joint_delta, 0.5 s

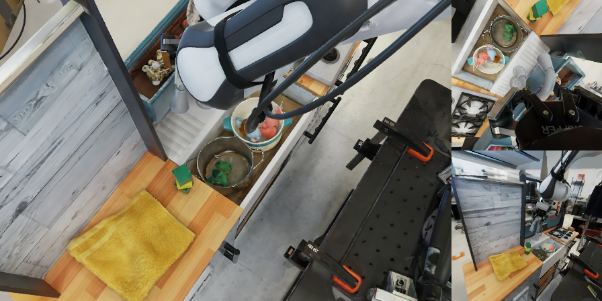R joints 3 44 -2 -106 20 165 32, 696 9 302, 27 9 -96, 71 65 26, 54. Camera 401 295 948, 22 -28 -93, -79 -61 0

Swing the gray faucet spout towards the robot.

R467459507425390532310487
